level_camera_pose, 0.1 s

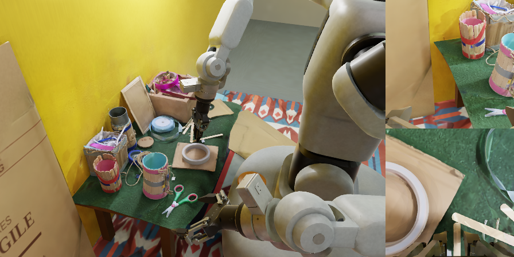R 16 775 926, -14 99 -5, -34 0 94, 18. L -16 617 465, -68 56 47, 57 -1 82, 102. Camera 789, 0 62 79, 100 0 0
R504694482486599495466500594018 L496654366432556547557499582102

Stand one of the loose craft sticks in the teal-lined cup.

R504693482486599495466500594018
